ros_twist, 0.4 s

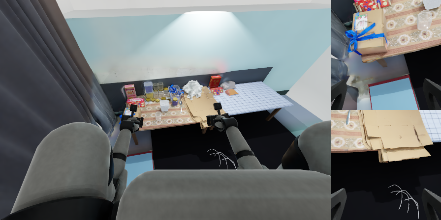R 588 -279 378, 72 -12 -68, 1 -98 18, 89. L 581 287 374, 73 13 -67, -2 -98 -21, 89. Base. Camera 67 59 1004, 69 1 -72, 0 -100 -1

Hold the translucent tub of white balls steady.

right_twist: {linear: {x: 0.000, y: 0.000, z: 0.000}, angular: {x: 0.00, y: 0.00, z: 0.00}}
right_gripper: {position: 0.089}
left_twist: {linear: {x: 0.000, y: 0.000, z: 0.000}, angular: {x: 0.00, y: 0.00, z: 0.00}}
left_gripper: {position: 0.089}
cmd_vel: {linear: {x: 0.047, y: 0.019}, angular: {z: -0.023}}
